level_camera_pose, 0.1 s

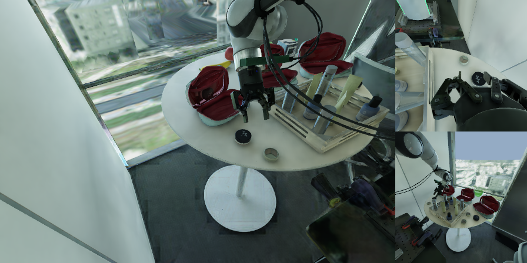R 160 419 468, 9 71 -70, -97 -9 -22, 69. Camera 500, -5 70 71, 100 8 0
R540605367509571430403491478069

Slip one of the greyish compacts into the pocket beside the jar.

R545607361510563423401498486068
